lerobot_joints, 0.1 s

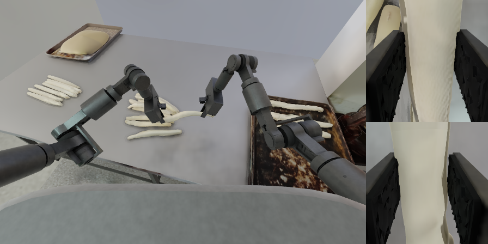R joints 158 -98 -101 -38 23 101 -70, 601 -94 155, 1 28 -96, 100 -4 0, 25. L joints -132 -93 140 -76 -36 93 27, 574 126 137, 5 -24 -97, -98 -18 0, 26. Torso joints 428. Base. Camera 63 -2 808, 59 2 -81, 1 -100 -1
{"right_j1.pos": 157.9, "right_j2.pos": -98.0, "right_j3.pos": -101.2, "right_j4.pos": -38.4, "right_j5.pos": 23.4, "right_j6.pos": 101.2, "right_j7.pos": -70.0, "right_grip.pos": 26, "left_j1.pos": -131.8, "left_j2.pos": -93.5, "left_j3.pos": 139.9, "left_j4.pos": -76.3, "left_j5.pos": -36.2, "left_j6.pos": 93.4, "left_j7.pos": 26.6, "left_grip.pos": 27, "t1.pos": 427.9, "forward.pos": 0.0, "left.pos": 0.0, "turn_left.pos": 0.0}

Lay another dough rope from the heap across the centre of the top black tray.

{"right_j1.pos": 157.9, "right_j2.pos": -98.0, "right_j3.pos": -101.2, "right_j4.pos": -38.4, "right_j5.pos": 23.4, "right_j6.pos": 101.2, "right_j7.pos": -70.0, "right_grip.pos": 24, "left_j1.pos": -131.8, "left_j2.pos": -93.5, "left_j3.pos": 139.9, "left_j4.pos": -76.3, "left_j5.pos": -36.2, "left_j6.pos": 93.4, "left_j7.pos": 26.7, "left_grip.pos": 25, "t1.pos": 427.9, "forward.pos": -1.3, "left.pos": -9.5, "turn_left.pos": -1.1}
